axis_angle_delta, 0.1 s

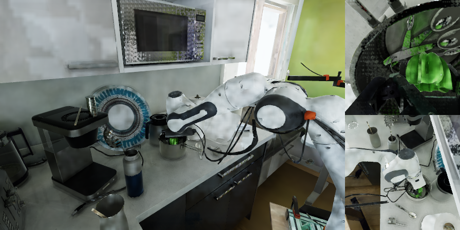R 712 -279 63, 15 -26 -95, 84 54 -1, 57. Camera 331 525 586, 41 -84 -36, -90 -43 -1

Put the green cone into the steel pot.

position: 1.2 -1.0 -1.3; rotation: -0.51 -0.83 0.20 1.1; gripper: 1.8
